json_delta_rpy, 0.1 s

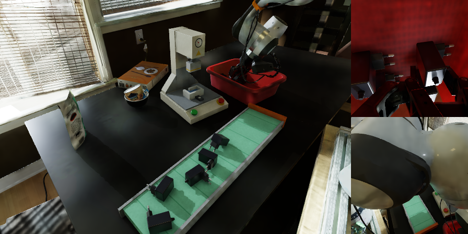R 558 -451 56, 49 -1 -87, 33 93 17, 41. Camera 191 502 535, 51 -63 -59, -80 -60 -4

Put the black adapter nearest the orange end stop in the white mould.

{"arm": {"position": {"x": -2.4, "y": 0.0, "z": 3.2}, "grip": 0.46}}
